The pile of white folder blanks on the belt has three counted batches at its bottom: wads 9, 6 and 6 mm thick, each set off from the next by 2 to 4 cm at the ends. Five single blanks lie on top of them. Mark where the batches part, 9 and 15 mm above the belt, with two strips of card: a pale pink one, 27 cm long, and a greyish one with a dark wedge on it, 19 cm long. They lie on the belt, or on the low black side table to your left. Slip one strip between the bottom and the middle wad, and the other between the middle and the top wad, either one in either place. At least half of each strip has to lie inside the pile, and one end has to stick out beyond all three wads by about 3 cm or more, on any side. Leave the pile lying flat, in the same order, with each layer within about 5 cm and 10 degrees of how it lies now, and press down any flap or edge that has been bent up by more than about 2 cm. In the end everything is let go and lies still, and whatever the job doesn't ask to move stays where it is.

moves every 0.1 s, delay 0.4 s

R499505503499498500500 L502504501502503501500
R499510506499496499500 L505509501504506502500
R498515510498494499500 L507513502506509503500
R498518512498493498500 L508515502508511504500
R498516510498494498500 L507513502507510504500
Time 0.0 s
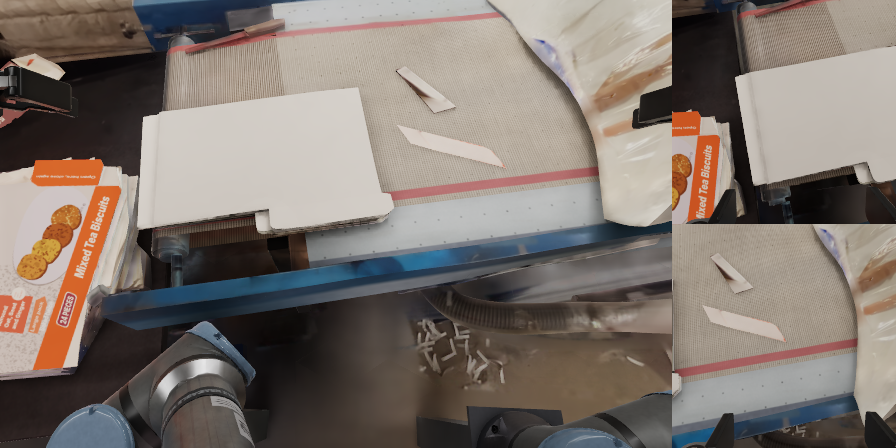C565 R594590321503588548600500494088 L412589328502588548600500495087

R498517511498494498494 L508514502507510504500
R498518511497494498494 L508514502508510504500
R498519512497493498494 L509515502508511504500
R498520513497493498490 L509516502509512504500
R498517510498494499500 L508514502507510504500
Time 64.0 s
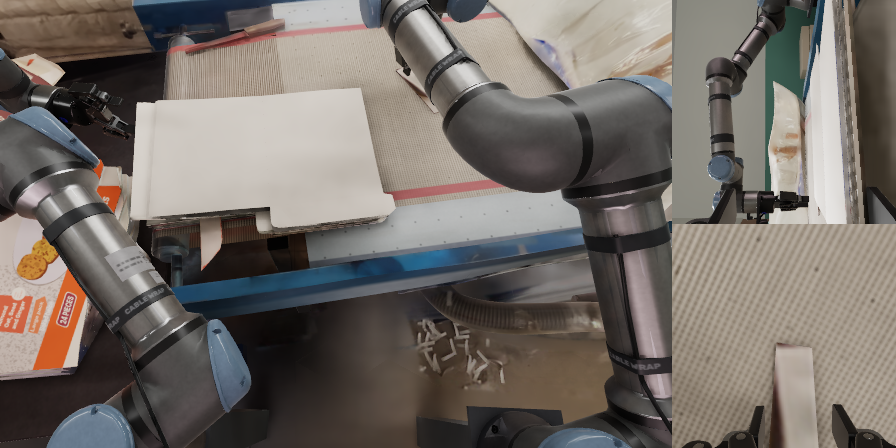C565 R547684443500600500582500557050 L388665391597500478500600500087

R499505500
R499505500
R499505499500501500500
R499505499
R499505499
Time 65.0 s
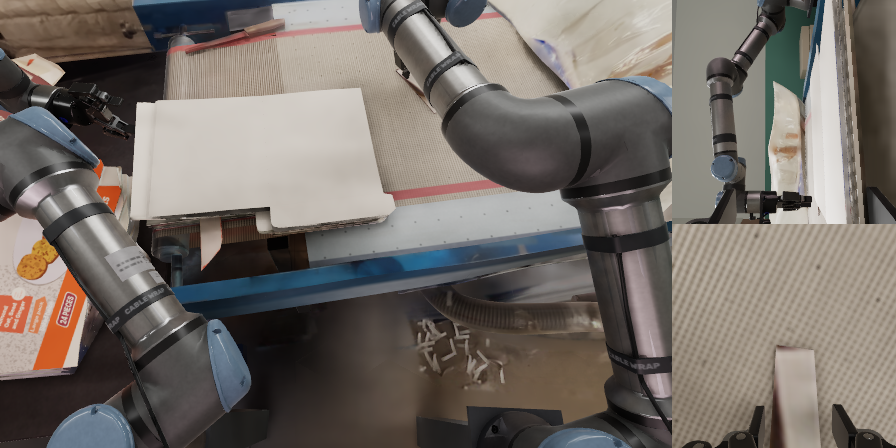C565 R547686443500600500582500557050 L388665391597500478500600500087

R499505499
R500505499
R500506499
R500505499
R499505500
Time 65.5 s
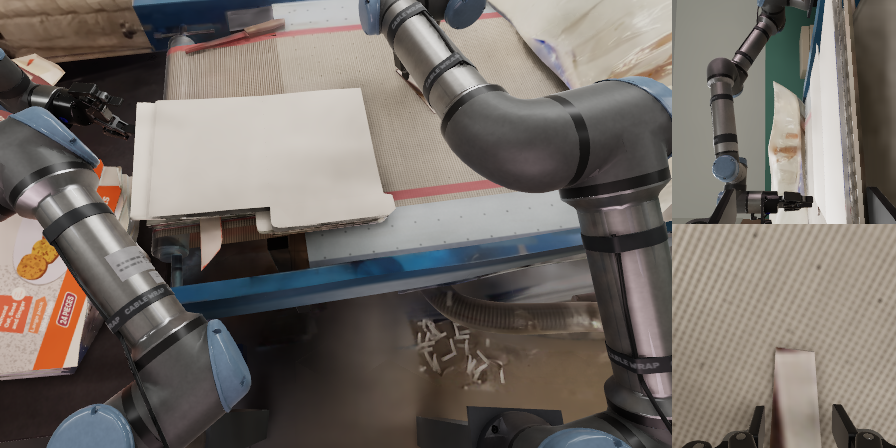C565 R547687443500600500582500557050 L388665391597500478500600500087

R499505500
R499505500
R499505500
R499505500
R499505500
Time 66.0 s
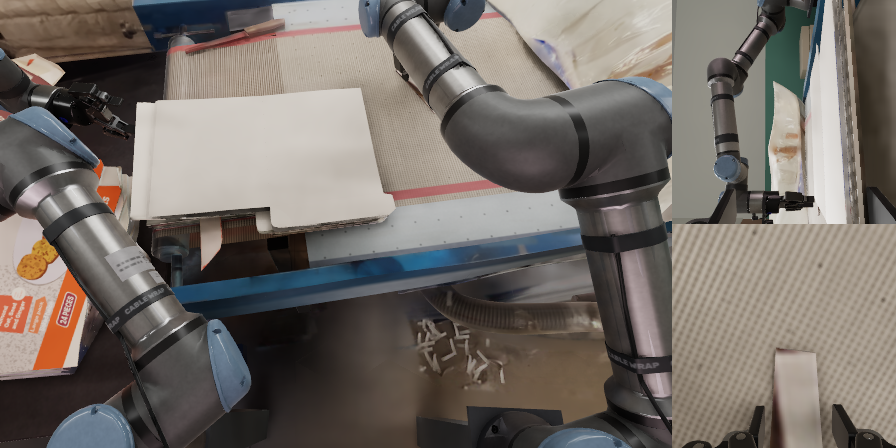C565 R547689443500600500582500557050 L388665391597500478500600500087

R500505499
R500505499
R500505499
R500505499
R499505500
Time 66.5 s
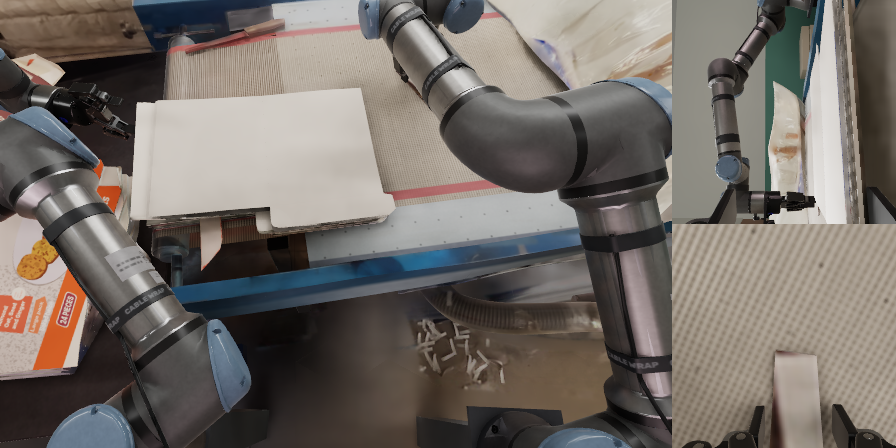C565 R547690443500600500582500557050 L388665391597500478500600500087

R499505500
R499505500
R499504500
R499504500
R500504500
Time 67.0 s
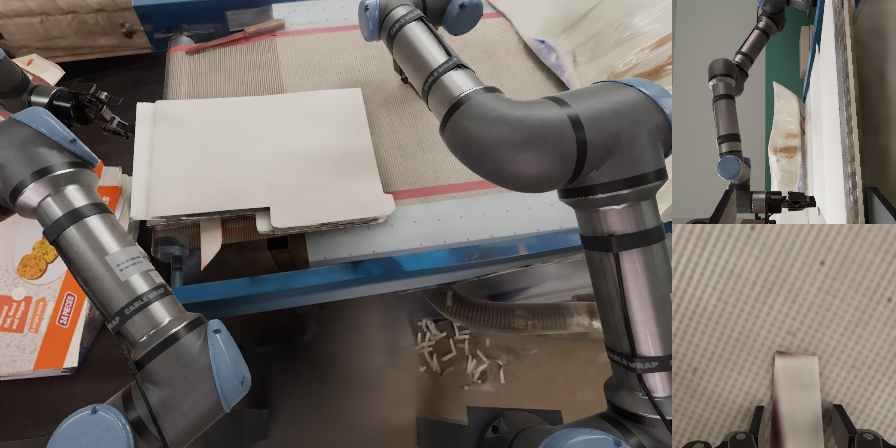C565 R547691443500600500582500557050 L388665391597500478500600500087

R500505499
R500505499
R500500500
hold
R500499500
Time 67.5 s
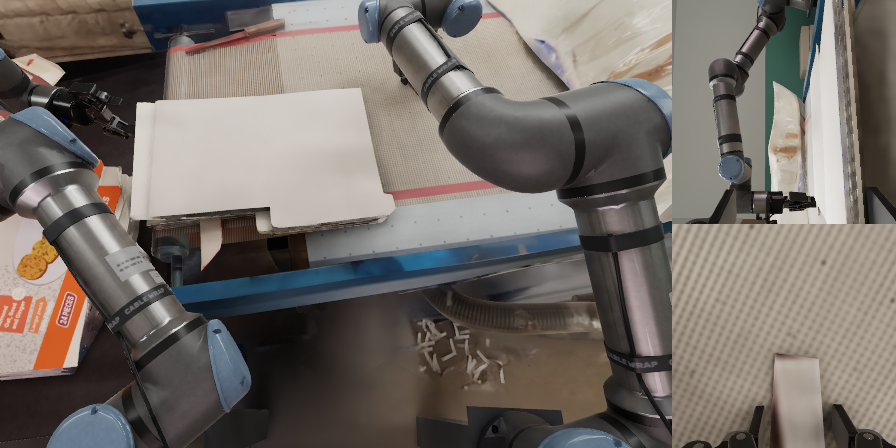C565 R547692443500600500582500557050 L388665391597500478500600500087

hold
hold
R500499500
R500499500500500500460
R500499500500500500460
R500500500500500500460
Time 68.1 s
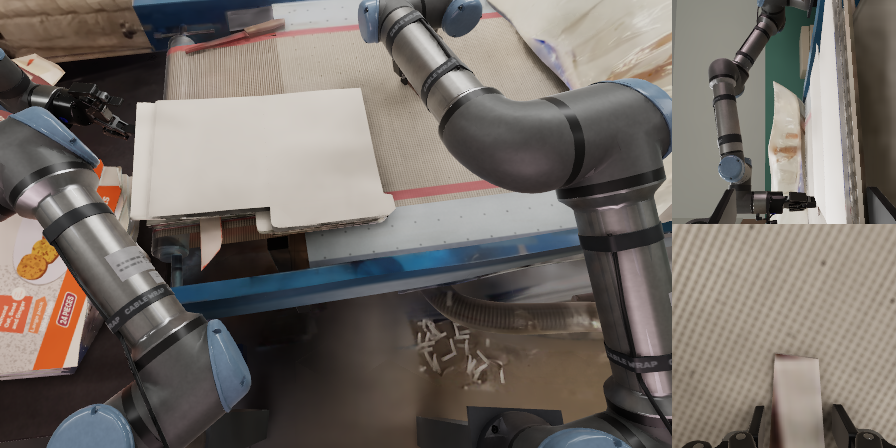C565 R547692443500600500582500557050 L388665391597500478500600500087

hold
R500500500500500500460
R500500500500500500464
R500500500500500500464
R500500500500500500464
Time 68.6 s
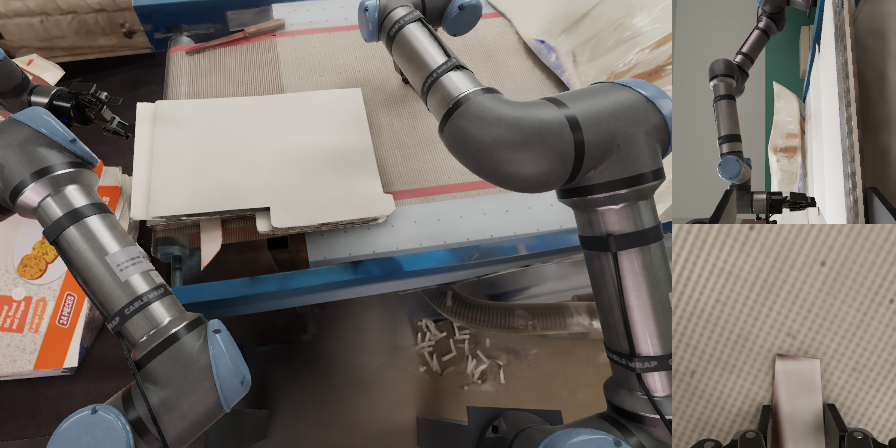C565 R547691443500600500582500557036 L388665391597500478500600500087

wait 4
R499482499
R498464497
R493452491500505500490
R487443486501510500490
R481443478501516500490
R476446472501521500490
R481459476501517500490
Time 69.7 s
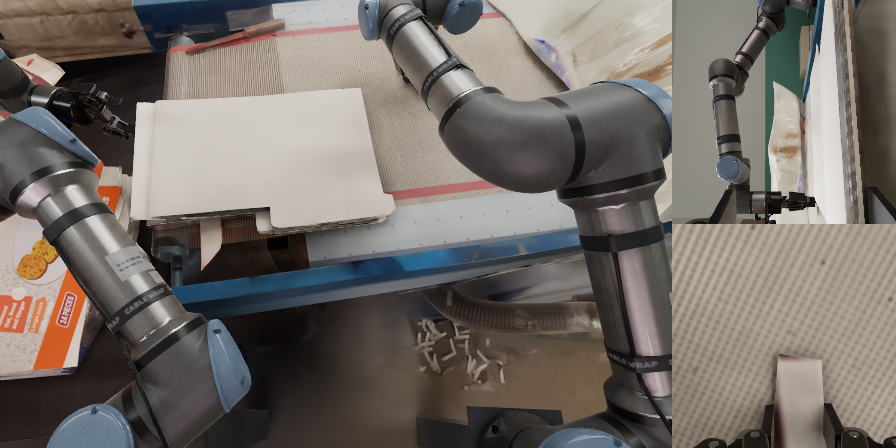C565 R547688443500600499583501556036 L388665391597500478500600500087

R486472483500512500490
R492483490500507500490
R496490495500504500490
R498494497
R499495499
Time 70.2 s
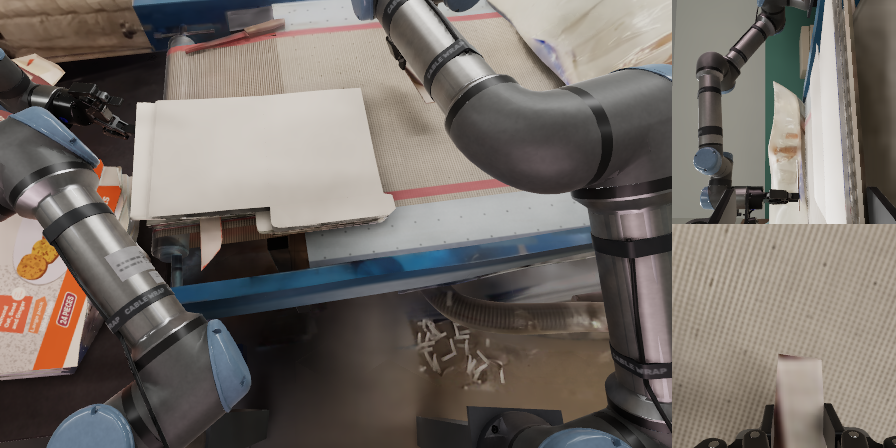C565 R541673436500600500591500542036 L388665391597500478500600500087

R499497499
R500498500
hold
hold
hold
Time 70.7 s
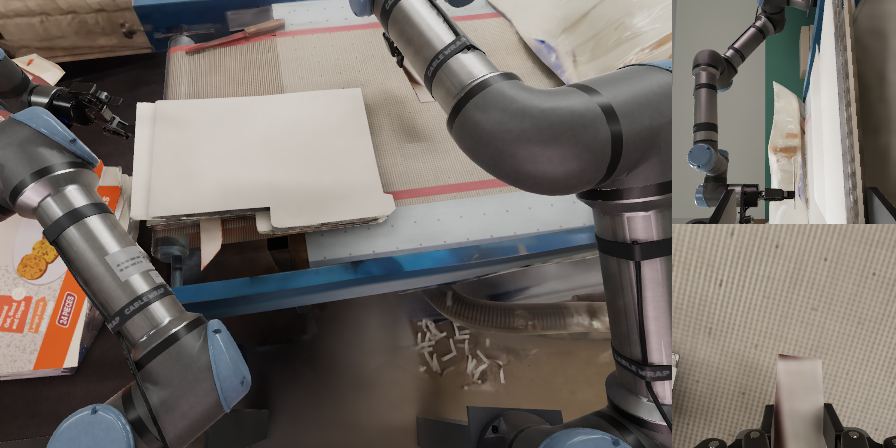C565 R540671435500600500592500539036 L388665391597500478500600500087

hold
R499501500
R496501499500501500490
R491500497500503500490
R484500494500505500490
R476500490500508500490
R469499487500510500490
R462499483500513500490
R456499480500515500490
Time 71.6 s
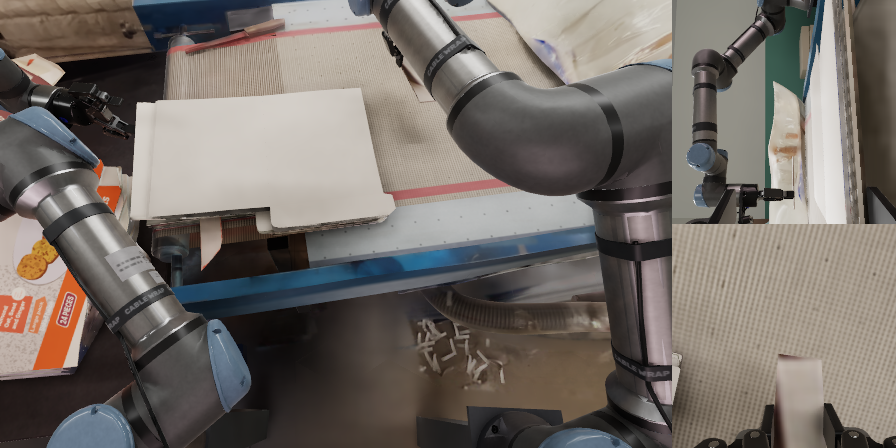C565 R539670435500600500593500538036 L388665391597500478500600500087

R450499476500517500490
R445499472500519500490
R441499468500521500490
R438499464500523500490
R435499459500525500490
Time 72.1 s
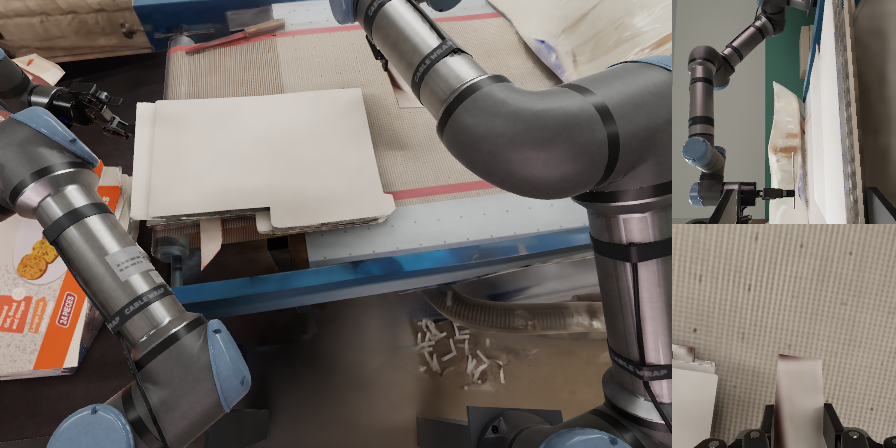C565 R528670430500600500597500526036 L388665391597500478500600500087

R432499455500526500490
R431499451500528500490
R430499447500529500490
R430499443500530500490
R431500440500530500490
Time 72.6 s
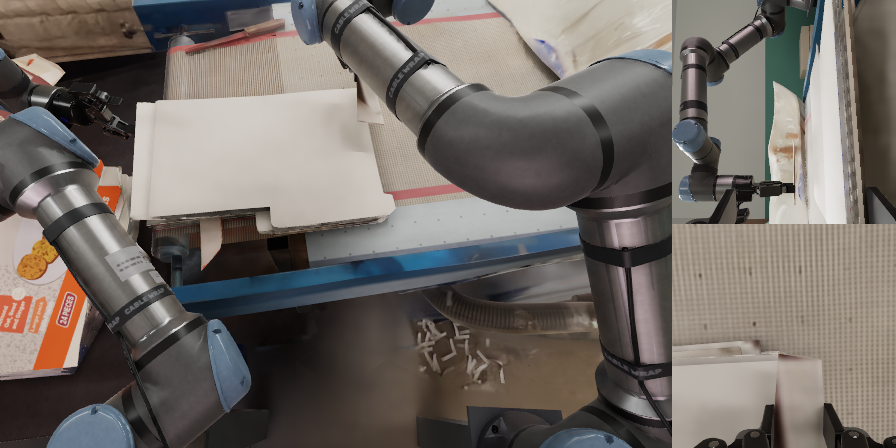C565 R510670420500600500600500503036 L388665391597500478500600500087

R432500436500531500490
R433501433500532500490
R436501430500532500490
R438501427500532500490
R442501425500532500490
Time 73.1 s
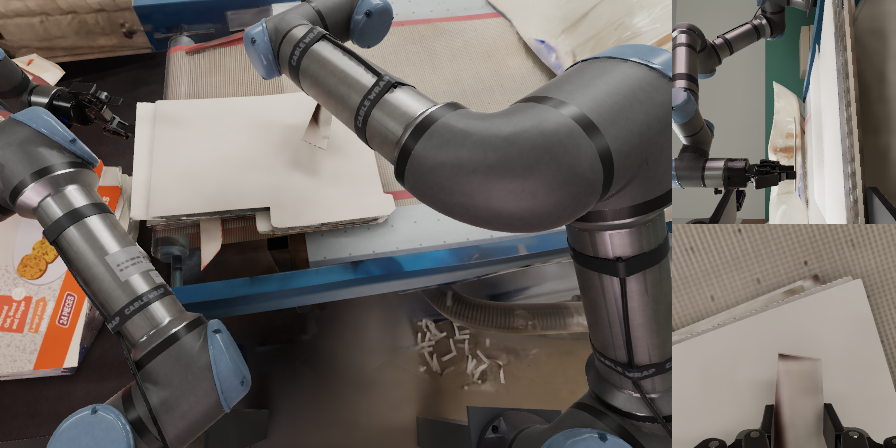C565 R488670403500600500596500473036 L388665391597500478500600500087

R445502424500532500490
R449502423500532500490
R452503423500532500490
R456503423500532500490
R460503424500531500490
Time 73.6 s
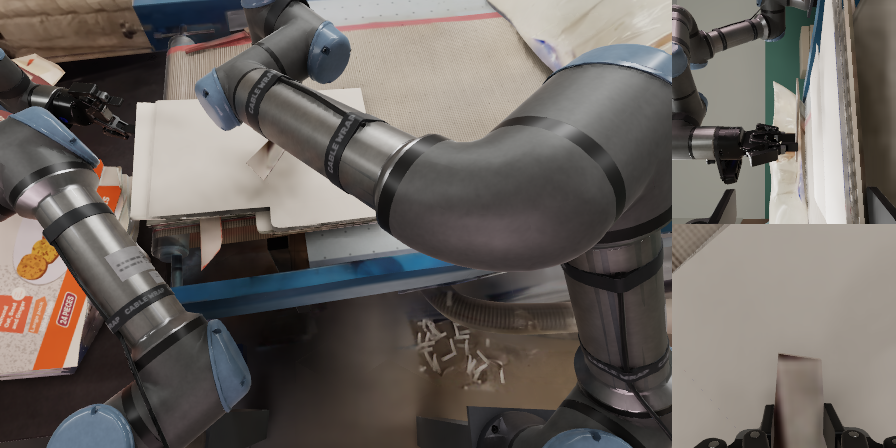C565 R469670382500600500582500442036 L388665391597500478500600500087

R465503425500530500490
R469503427500529500490
R473503429500528500490
R476504432500527500490
R479504435500526500490
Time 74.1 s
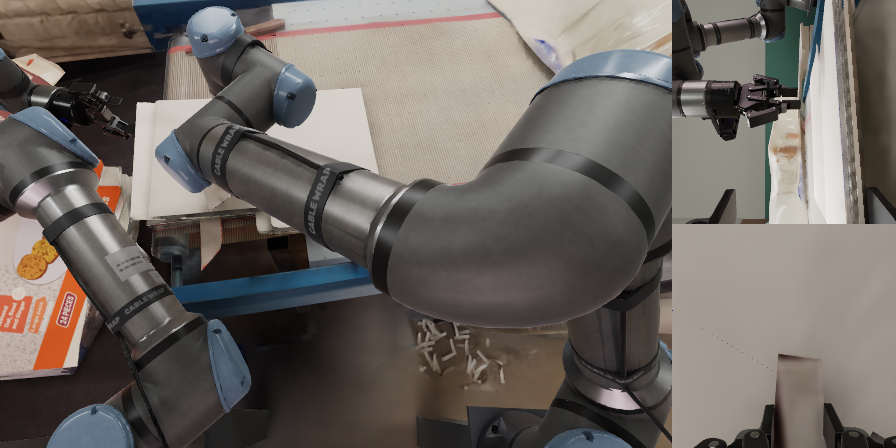C565 R455671359500600500558500419036 L388665391597500478500600500087

R482504439500524500490
R485504443500523500490
R488503448500521500490
R490503453500519500490
R492503458500517500490
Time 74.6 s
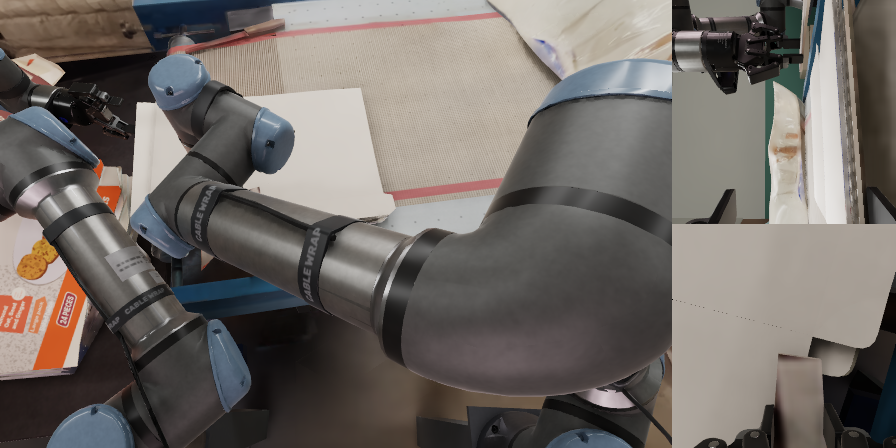C565 R447672339500600500533500406036 L388665391597500478500600500087

R494503464500514500490
R496502470500512500490
R497502477500509500490
R498501483500507500490
R499501489500504500490
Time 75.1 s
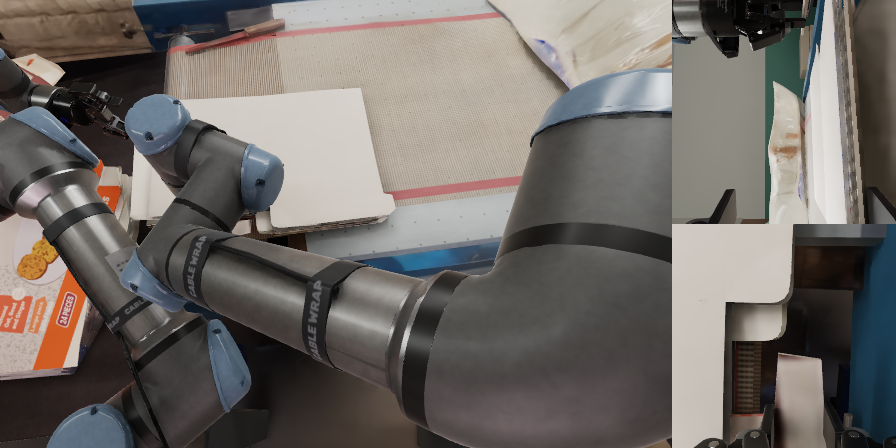C565 R444673324500600500514500401036 L388665391597500478500600500087

R499501494
R499500497
hold
hold
hold
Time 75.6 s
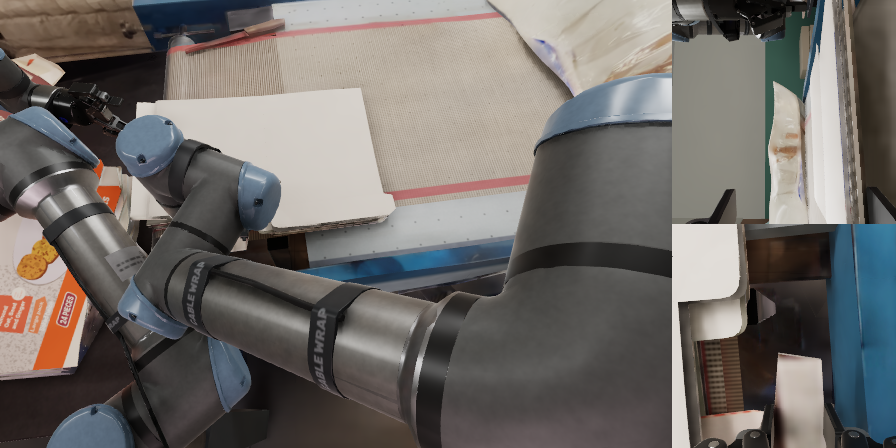C565 R443673318500600500506500400036 L388665391597500478500600500087

hold
R497505501500502500490
R493510501500504500490
R490514502500505500490
R488518503500506500490
R486520503500506500490
R486520503500506500490
R484519503500509499490
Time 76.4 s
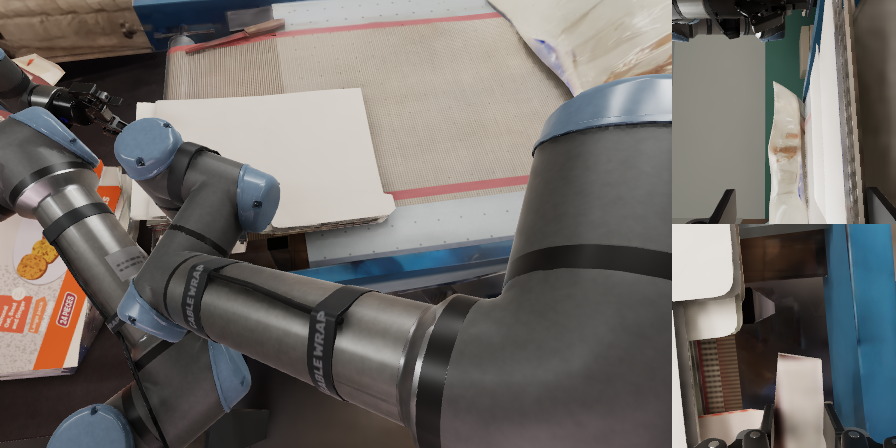C565 R442674318500600500503500400036 L388665391597500478500600500087

R483518503500512499490
R482517503500515499490
R481515504500517500490
R480515504500519500490
R482513504500518500490
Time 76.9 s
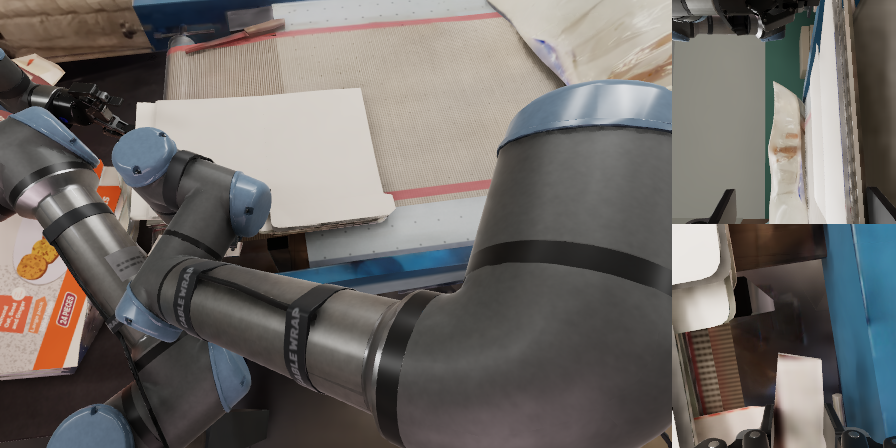C565 R438679319500600500496500400036 L388665391597500478500600500087

R484511504500522500490
R486509504500525500490
R488507505500529500490
R488506505500531500490
R490506506500532500490
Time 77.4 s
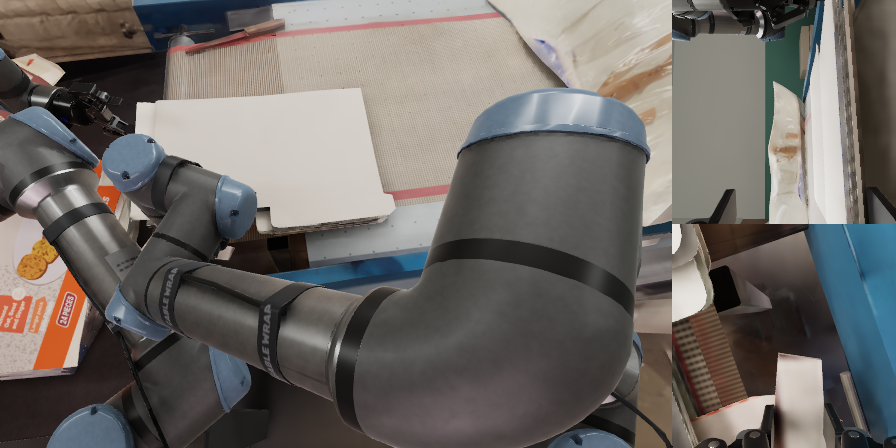C565 R432683320500600500477500403036 L388665391597500478500600500087

R491506506500533499490
R492505507500533499490
R493505508500533499490
R495504509500533499490
R496504510500532500490
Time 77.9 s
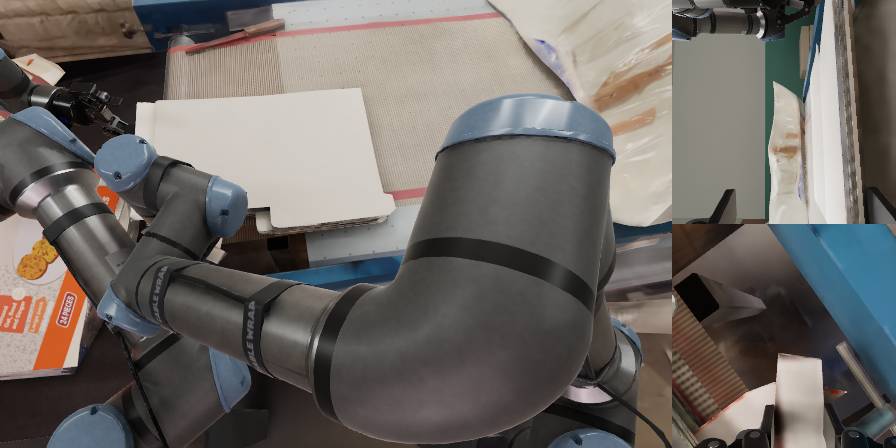C565 R429685321499600500448500414036 L388665391597500478500600500087

R498504509500526500490
R499504509500524500490
R499503509500521500490
R499503509500520500490
R499503508500516499490
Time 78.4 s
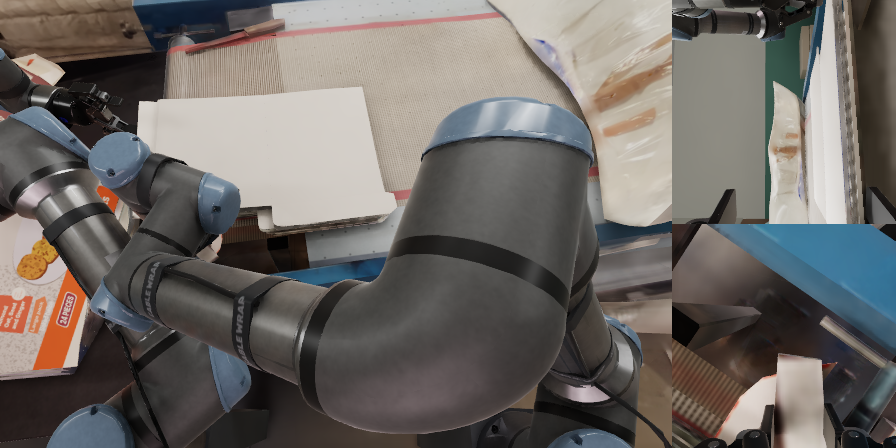C565 R427685323500600500423500436036 L388665391597500478500600500087

R500503507500515499490
R500503507500513499490
R501503507500512500490
R501502507500512500490
R501502507500511500490
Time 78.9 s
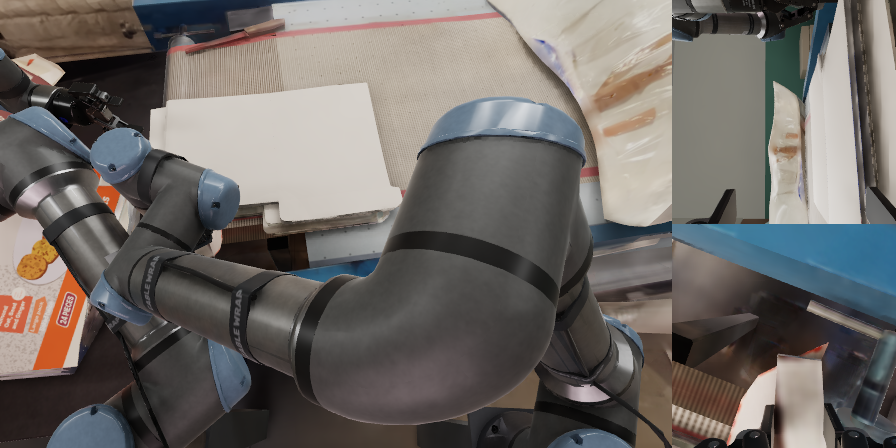C565 R426686325500600500412500453036 L388665391597500478500600500087

R500502506500510500490
R500502505500508500490
R500502505500508499490
R501503505500508499490
R501503505500508499490
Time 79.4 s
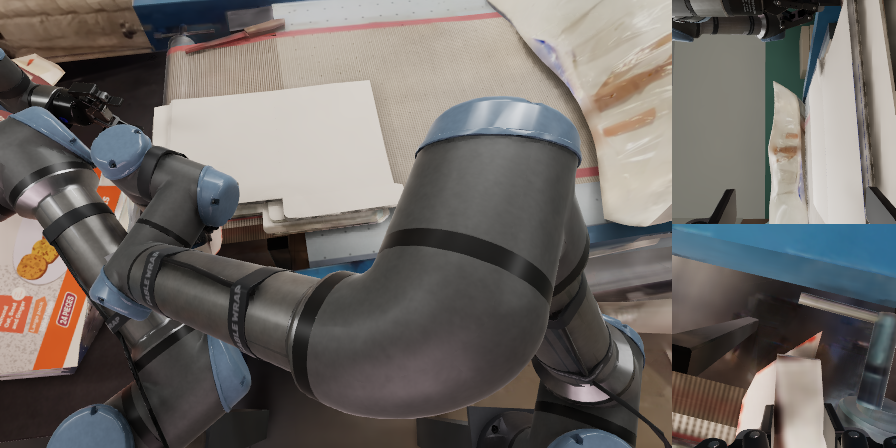C565 R426686327500600500407500464036 L388665391597500478500600500087

R501503506500509499490
R501503506500509500490
R501502506500509500490
R501502506500509500490
R500502506500508500490
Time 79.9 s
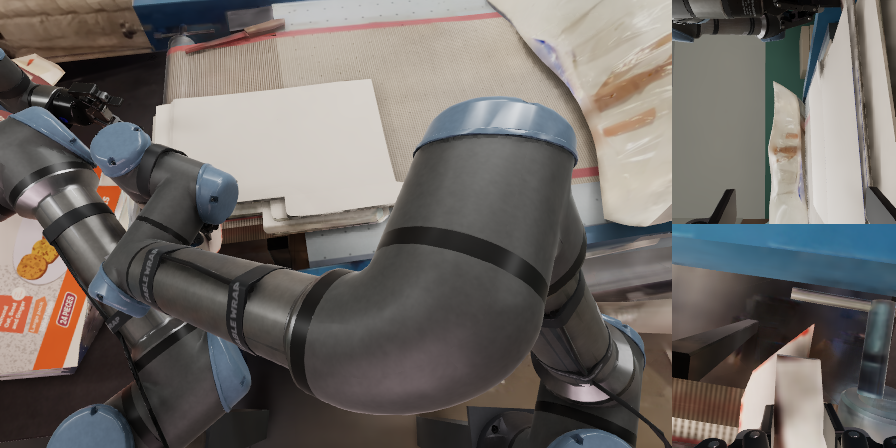C565 R426686328500600500404500472036 L388665391597500478500600500087

R500502504500506500490
R500502503500504500490
R501502503
R501502502
R501502502
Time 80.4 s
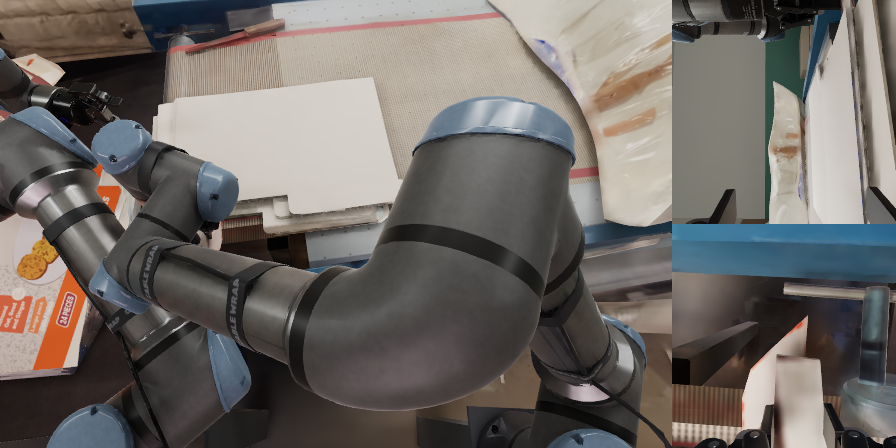C565 R425686329500600500402500481036 L388665391597500478500600500087

R501502502
R501502501
hold
hold
hold
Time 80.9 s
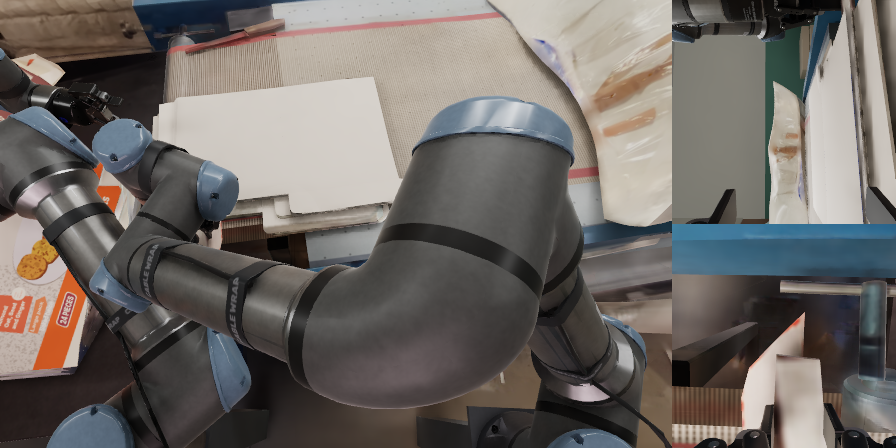C565 R426686329500600500401500483036 L388665391597500478500600500087

hold
L483497497500497500500
L439489485500489500500
L380479464500478500500
L388480466500479500500
L350473442500472500500
L386478452500478500500
L363473430500473500500
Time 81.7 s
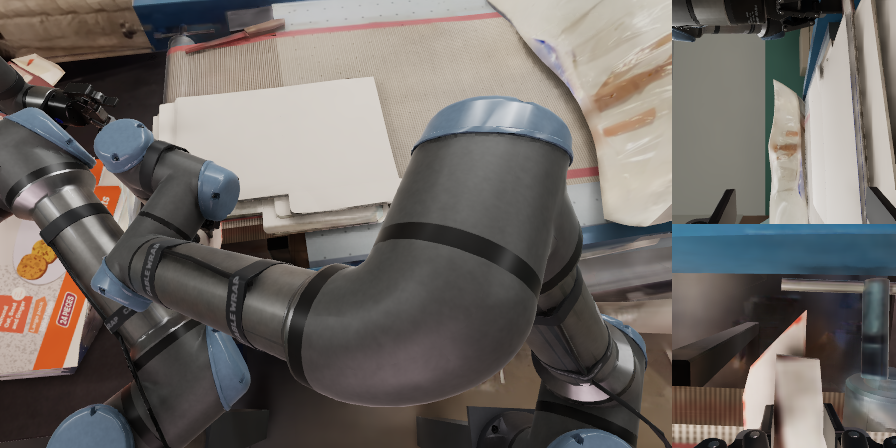C565 R426687330500600500401500483036 L380664389598500482500600500087

L397480443499479500500
L389477429499477500500
L406480434499480500500
L430484449500485500500
L455489465500490500500
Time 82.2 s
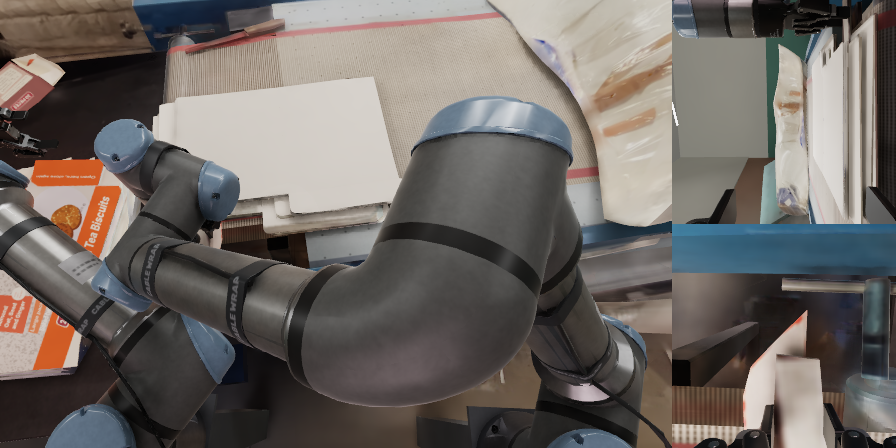C565 R426687330500600500401500483036 L340657374600500509500600500087

L476494481500494500500
L488497490500497500500
L494498495
L497498498
L499498499
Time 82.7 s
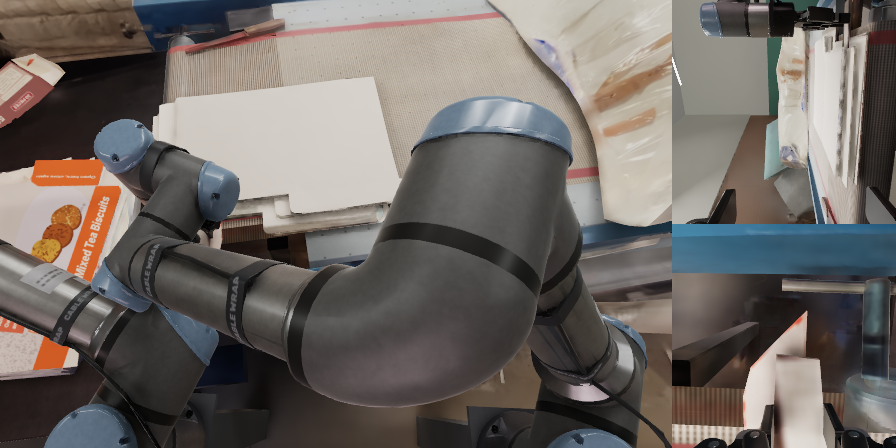C565 R426687330500600500401500483036 L318652359597500525500600499087

hold
hold
hold
hold
hold
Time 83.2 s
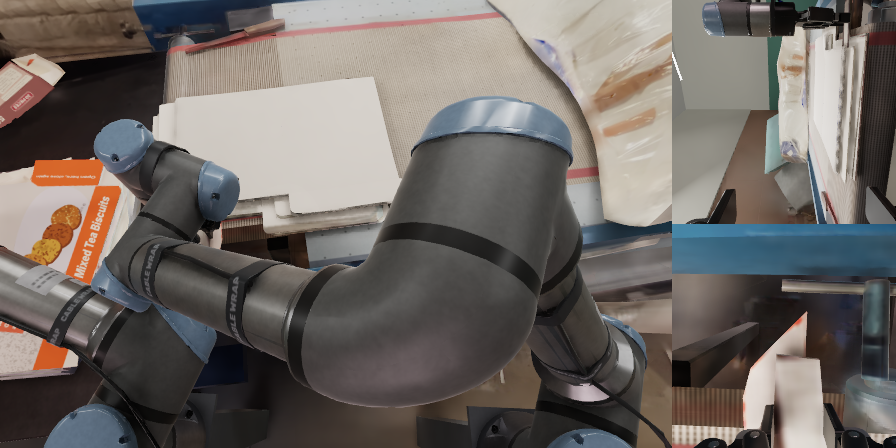C565 R426687329500600500401500483036 L316652357597500526500600499087

hold
R494499500500504500490
R488499500500509500490
R485499499500512500490
R481501499500515499490
R479501499500516499490
R480502499500516499490
R480502500500516500490
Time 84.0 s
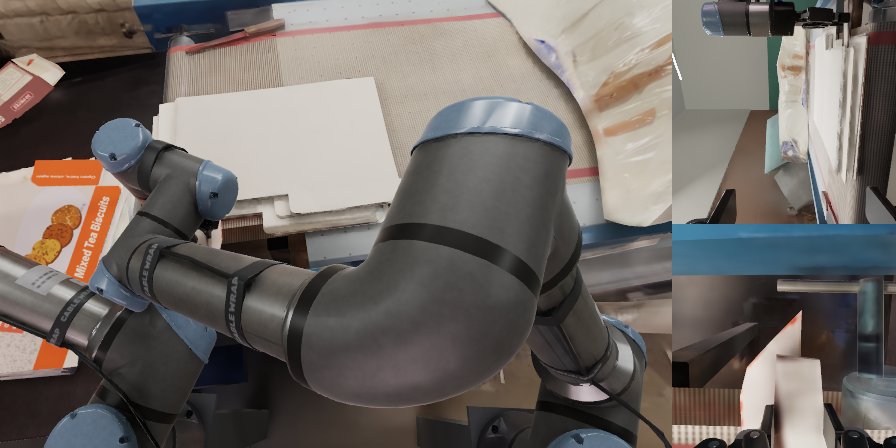C565 R424686329500600500401500487036 L317651357597500526500600499087

R481502500500515500490
R482502501500514500490
R484502501500513500490
R485502501500512500490
R486502501500511500490
